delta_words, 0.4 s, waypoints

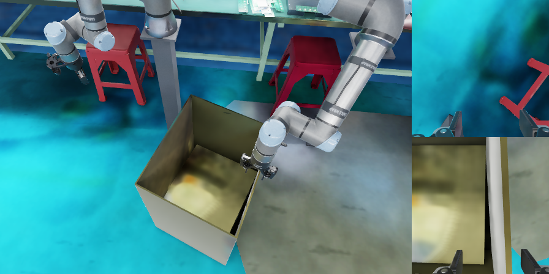R 208 987 486, -2 100 1, 89 3 -45, 67. L -578 925 966, -5 97 23, -50 -22 84, 67. Camera 1555, 1 83 56, 100 -1 0

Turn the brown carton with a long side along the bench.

R left 2 down 20 away 2 tipaway 0 open 1 L open 1
